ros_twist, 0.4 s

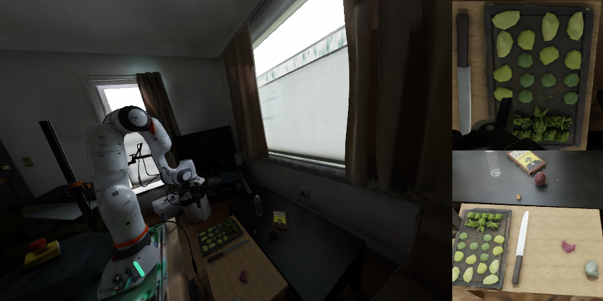R 316 235 342, 1 -1 -100, 0 100 -1, 85. Camera 255 -620 885, 37 90 -22, 89 -41 -18

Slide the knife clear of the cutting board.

twist: {linear: {x: -0.001, y: 0.001, z: 0.000}, angular: {x: 0.00, y: 0.00, z: 0.00}}
gripper: {position: 0.085}
